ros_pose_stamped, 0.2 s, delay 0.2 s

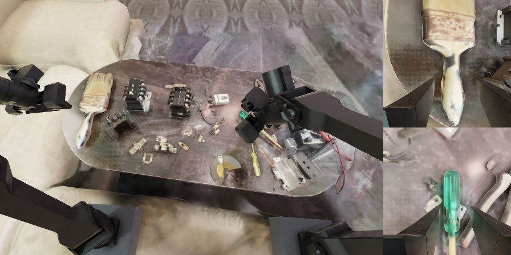R 358 -140 57, 42 13 -90, 68 -70 21, 32. L 326 455 111, 27 -29 -92, 2 -95 31, 45. Camera 51 45 590, 43 3 -90, 6 -100 0
right_pose: {position: {x: 0.3584, y: -0.1403, z: 0.0568}, orientation: {x: 0.895, y: 0.385, z: 0.223, w: 0.024}}
right_gripper: {position: 0.0316}
left_pose: {position: {x: 0.3255, y: 0.4552, z: 0.1107}, orientation: {x: 0.979, y: 0.031, z: 0.132, w: 0.155}}
left_gripper: {position: 0.0446}

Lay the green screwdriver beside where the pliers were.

right_pose: {position: {x: 0.3641, y: -0.1400, z: 0.0479}, orientation: {x: 0.898, y: 0.380, z: 0.222, w: -0.019}}
right_gripper: {position: 0.0321}
left_pose: {position: {x: 0.3252, y: 0.4550, z: 0.1107}, orientation: {x: 0.979, y: 0.031, z: 0.131, w: 0.155}}
left_gripper: {position: 0.0445}
